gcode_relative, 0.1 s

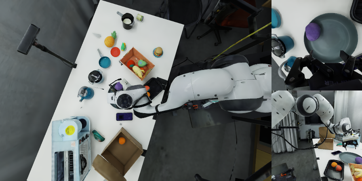R 787 -114 128, 21 -16 -96, -58 78 -26, 88. Camera 668 -52 886, -2 -10 -99, -98 18 0

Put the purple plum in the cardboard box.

G91 G1 X-0.7 Y-9.2 Z-2.7 A-0.4 B0.3 C-0.1 S88.3
